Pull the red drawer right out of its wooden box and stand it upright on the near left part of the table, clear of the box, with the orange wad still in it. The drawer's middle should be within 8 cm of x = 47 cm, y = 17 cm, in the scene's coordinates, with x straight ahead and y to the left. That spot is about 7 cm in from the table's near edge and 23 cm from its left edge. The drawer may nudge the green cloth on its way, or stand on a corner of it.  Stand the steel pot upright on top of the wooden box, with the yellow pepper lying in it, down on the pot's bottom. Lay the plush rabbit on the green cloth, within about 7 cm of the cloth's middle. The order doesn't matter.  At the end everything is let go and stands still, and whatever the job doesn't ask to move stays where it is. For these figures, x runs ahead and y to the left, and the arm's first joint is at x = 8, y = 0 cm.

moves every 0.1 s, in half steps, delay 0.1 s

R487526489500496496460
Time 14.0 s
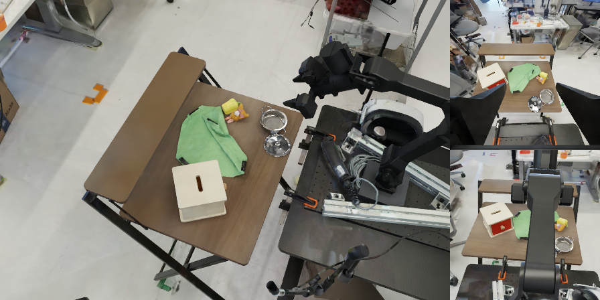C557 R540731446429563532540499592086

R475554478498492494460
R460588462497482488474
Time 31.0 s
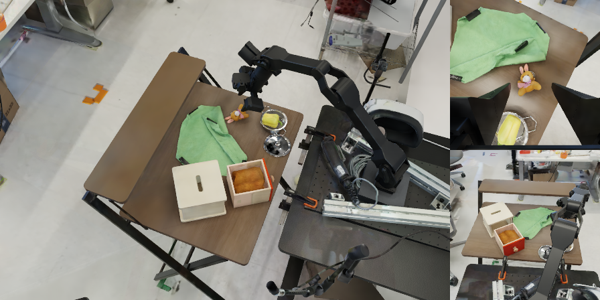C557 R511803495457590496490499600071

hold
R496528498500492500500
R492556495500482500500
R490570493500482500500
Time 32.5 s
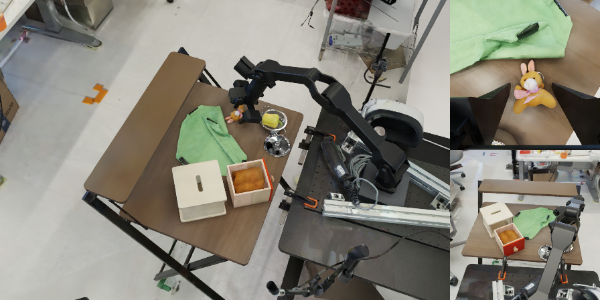C557 R508820493458590491479499598069

R500500500500500500492
R500500500500500500492
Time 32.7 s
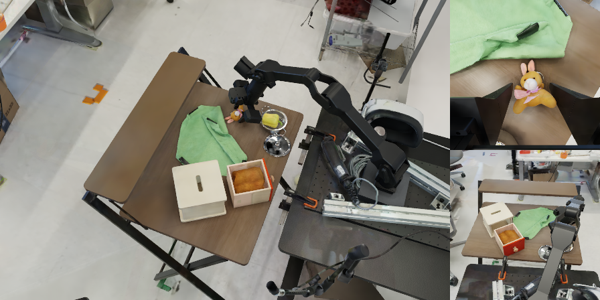C557 R508820494458590491479499598064

R500502498500500500492
R500500500500500500492
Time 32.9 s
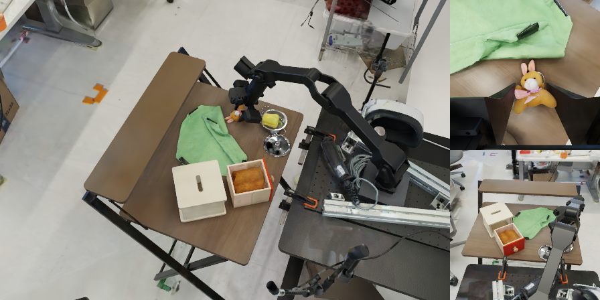C557 R508820493458590491479499598054

R500502500500500500492
R500500500500500500492
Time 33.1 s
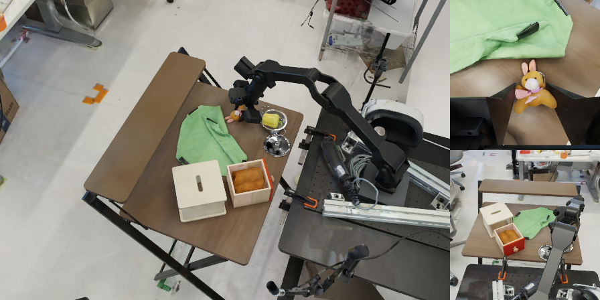C557 R508821493458590491479499598049

R502500500500500500492
R500500500500500500495
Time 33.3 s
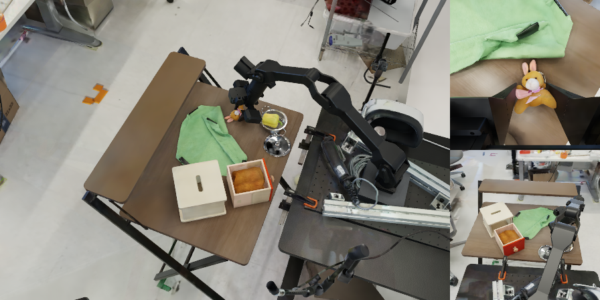C557 R508821493458590491479499598047

R500502500500500500492
R500500500500500500495
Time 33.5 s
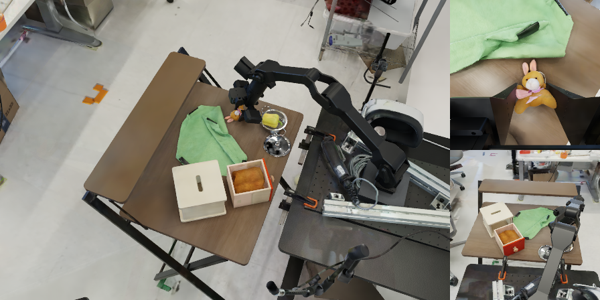C557 R508821493458590491479499598046

R502500498500500500495
R500478500500500500506
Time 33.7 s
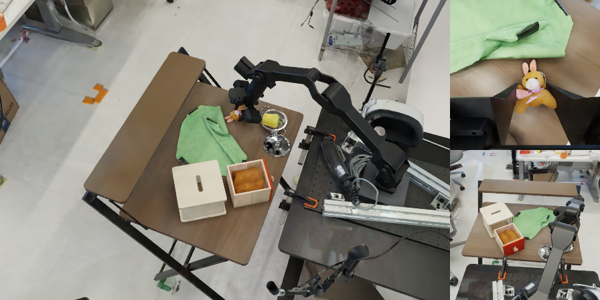C557 R508821493458590491479499598046

R500458500
R487428489502502502500
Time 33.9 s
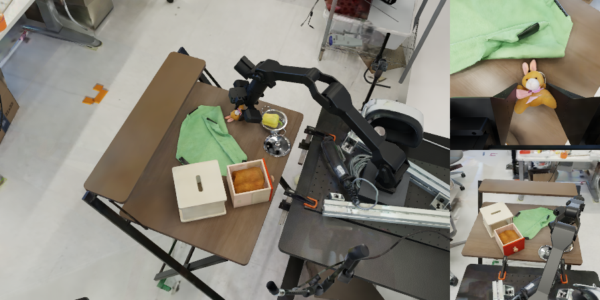C557 R509817493458590491479500598046

R474410474502506506500
R448428443502510508500
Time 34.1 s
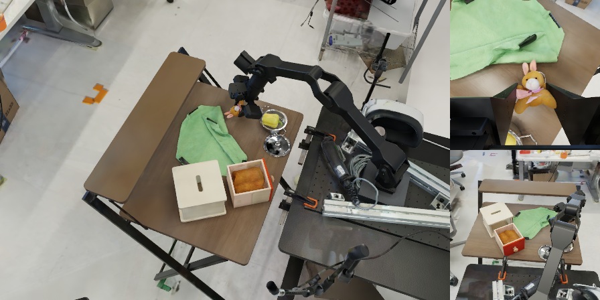C557 R507811492457590492480499598046

R429454422503512510500
R418484411503512510500
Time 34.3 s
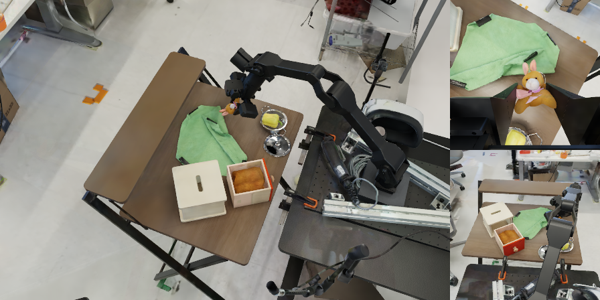C557 R502804486454589495484498599046

R416500409501512510500
R419524421501512510500
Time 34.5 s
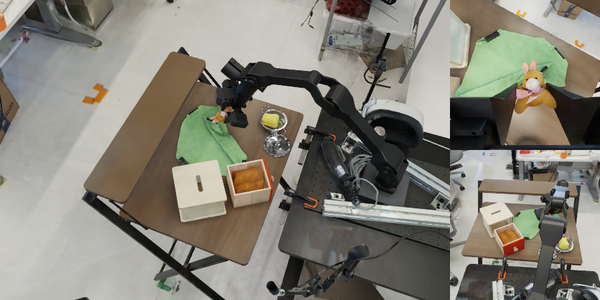C557 R493803477451587497488496599046

R419538425503512510500
R441554450502508508500
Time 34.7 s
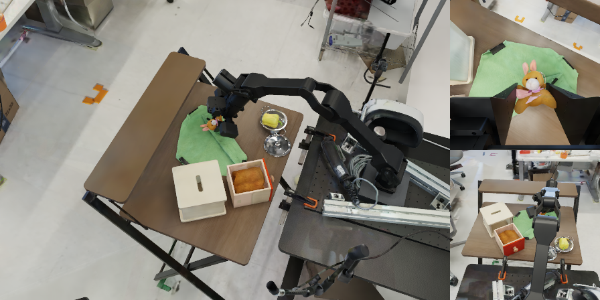C557 R485806469448586500492496600046

R458556473500506506500
R476548493
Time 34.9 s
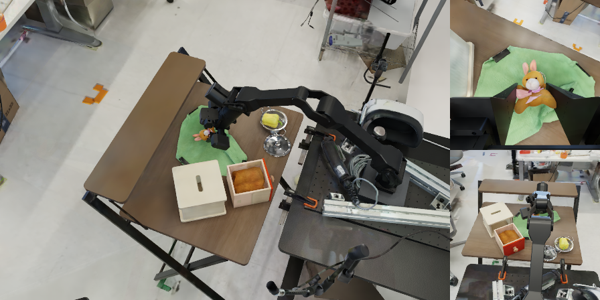C557 R479811464446584502495495600046

R484540497
R492518500
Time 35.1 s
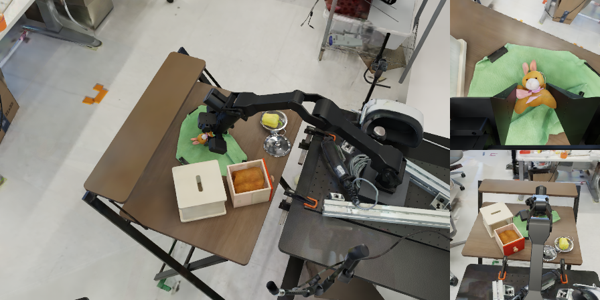C557 R477816464446584502496495600046

R496504502
hold
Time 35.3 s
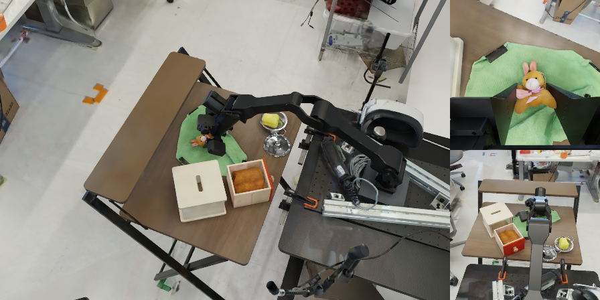C557 R477818464446584502496495600046

hold
hold
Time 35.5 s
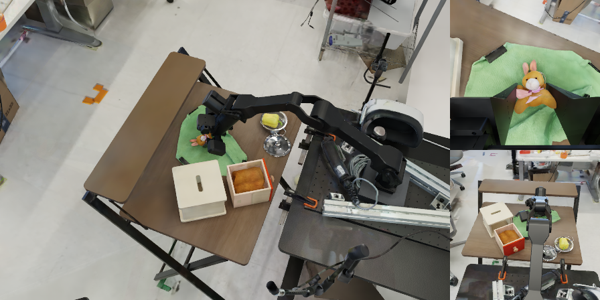C557 R477818464446584502496495600046

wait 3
R500500500502500500523
R500498500502500500523
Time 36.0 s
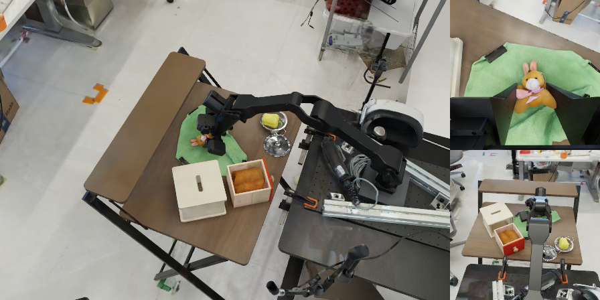C557 R477818464446584502496495600050

R502500500500500500514
hold
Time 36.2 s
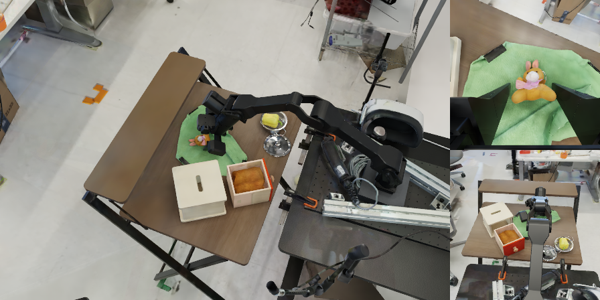C557 R477818464446584503496494600071

hold
hold
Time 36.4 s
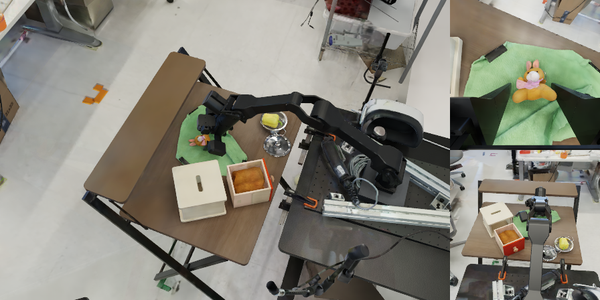C557 R477818464446584502496495600069

hold
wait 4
R504480500500502500461
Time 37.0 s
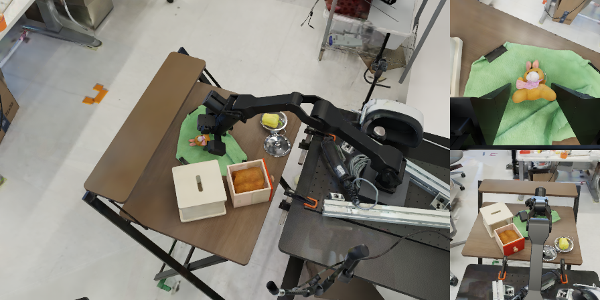C557 R477818464446584502496494600069

R508462500500502500461
R526436500502506502476
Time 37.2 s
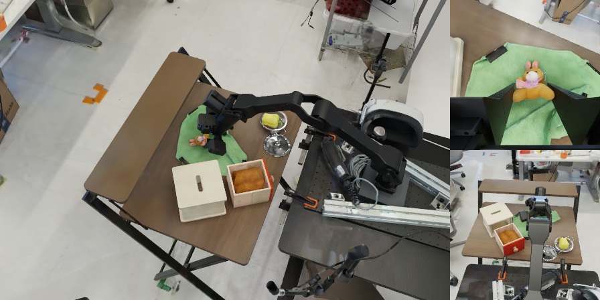C557 R477816464446584503496494600049

R546424505504512502487
R581446511506522504487
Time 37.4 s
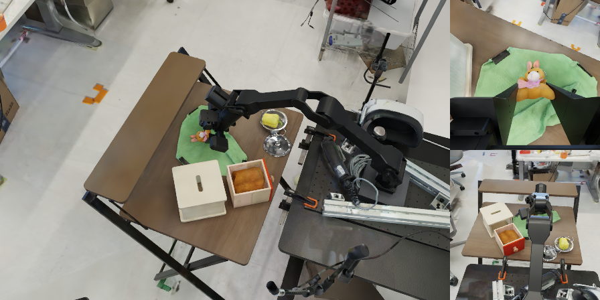C557 R480809464445584505498493600043

R603470518510528505487
R618498521512534505490
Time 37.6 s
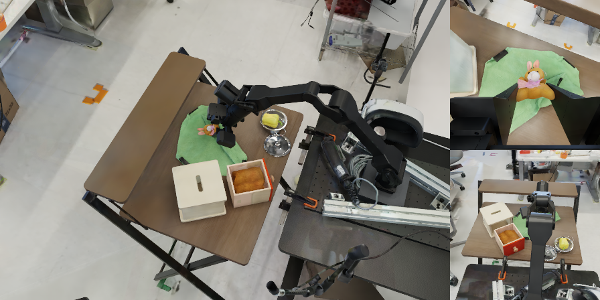C557 R489803465445582511506491599043

R620508523512536507490
R618510521513536509490
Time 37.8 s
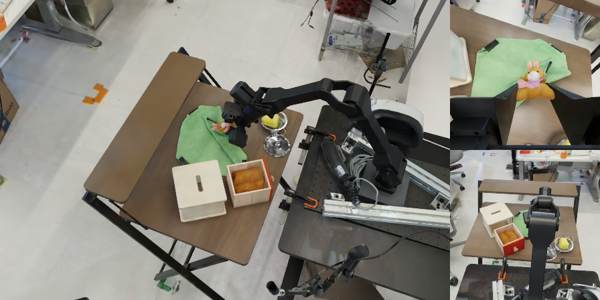C557 R503803468445580525522485596043

R618512523513536509490
R618512521510534507490
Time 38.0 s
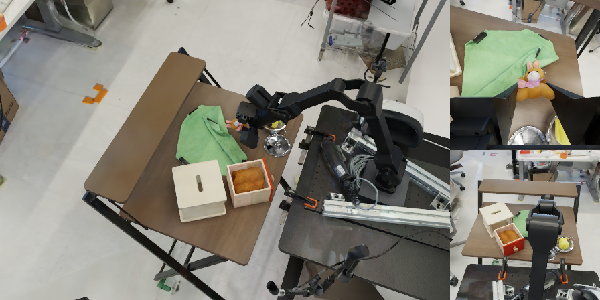C557 R512804470446578532531483594043

R616512521510532505490
R593510516508522503490
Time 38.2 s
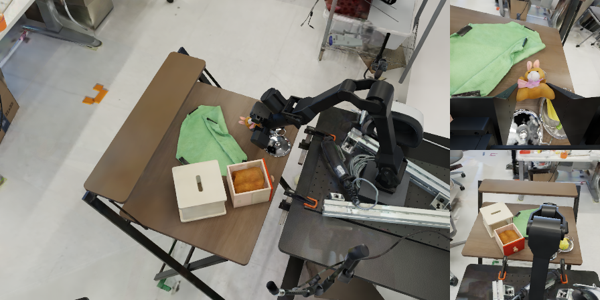C557 R524805472448575542542480589043

R573508514504514504490
R536502506502506502490
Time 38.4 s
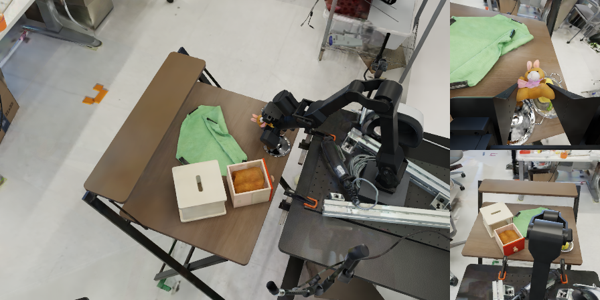C557 R533806474451573548549478584043

R512500501
hold
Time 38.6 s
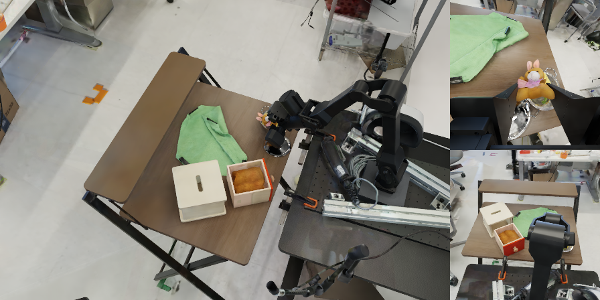C557 R536806474451572549550478584043

hold
hold
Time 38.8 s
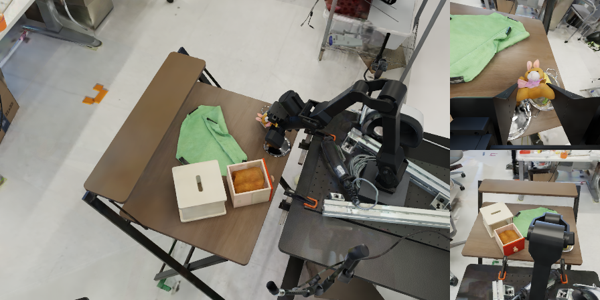C557 R536806474451572549550478584043

R476500493498496500490
R449500489496492500490
R415498479490484499490
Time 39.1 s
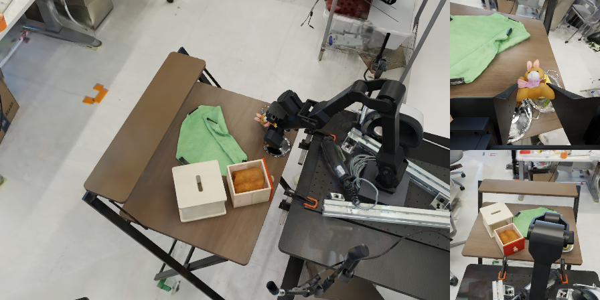C557 R533806474450573548549478585043

R396498474488476497490
R384496473486470495490
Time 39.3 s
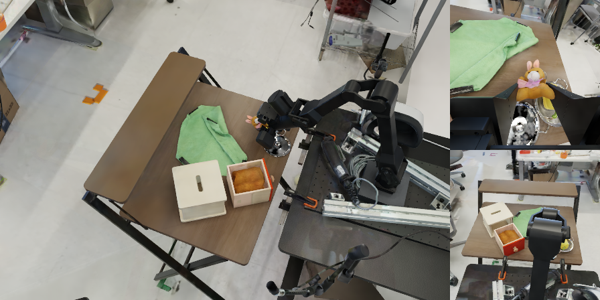C557 R521805471448575540541482589043

R384496473484468495490
R384498473484468495490
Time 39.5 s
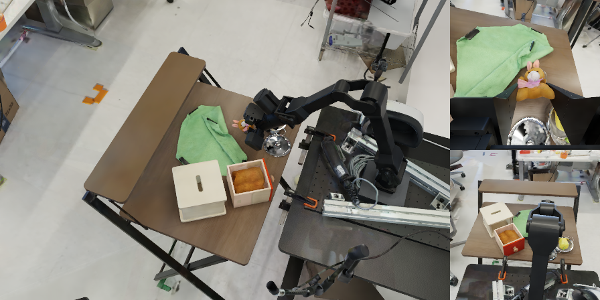C557 R513805469446578532533485593043

R382500471484466495490
R388512473484468495490
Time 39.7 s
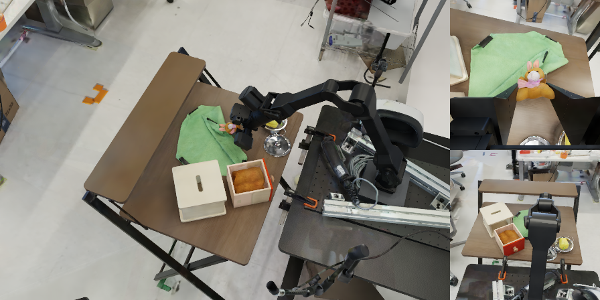C557 R501806466444580521523490597043

R392520475486472495490
R421536485490480495490
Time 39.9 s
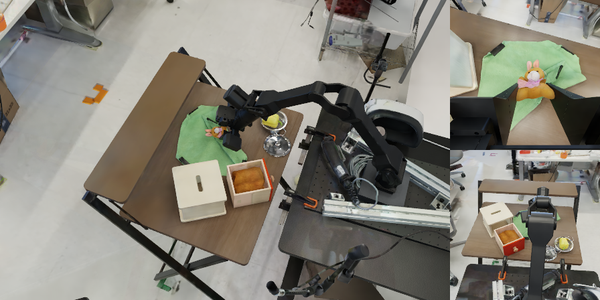C557 R490807463444582511511495599043

R443544489492484497490
R468544496496492498490
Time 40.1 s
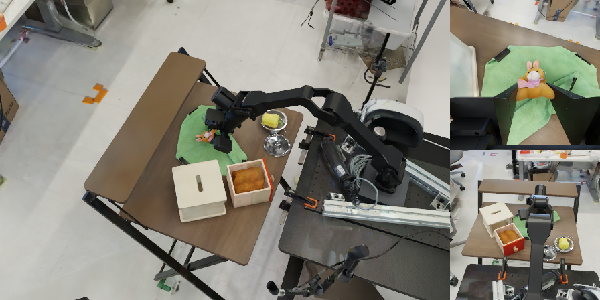C557 R482811462445583504505498600043

R482538499
R494522498
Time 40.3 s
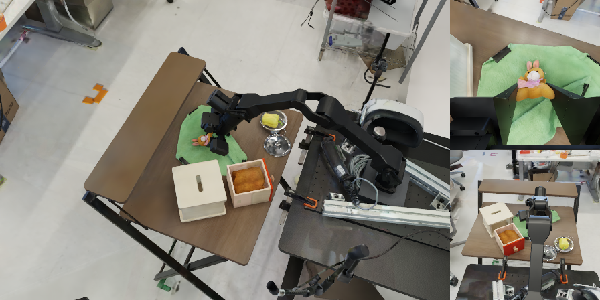C557 R480816461445584501502500600043

R498508500
hold
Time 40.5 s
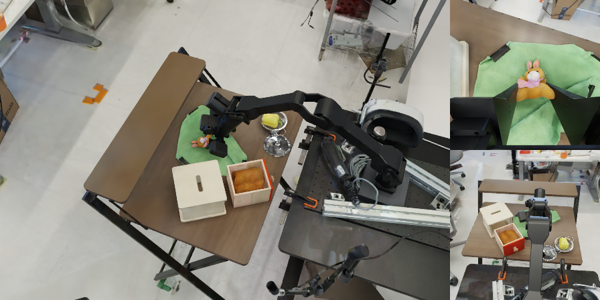C557 R479817461445584502502499600043

hold
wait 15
R500500500500500500529
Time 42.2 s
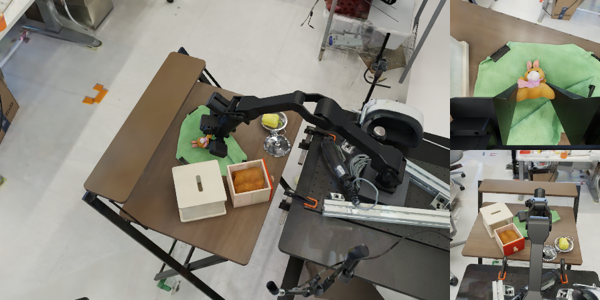C557 R479817461445584502502500600043

R498500500500500502529
R500500502500500500522
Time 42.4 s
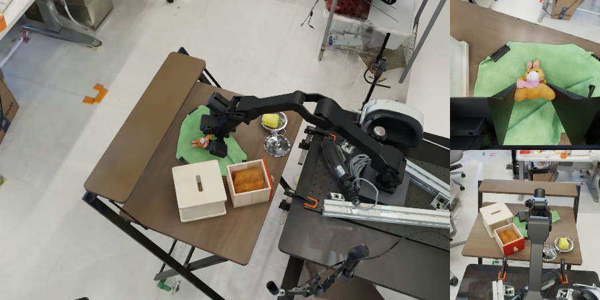C557 R479818461445584502502500600071

hold
hold
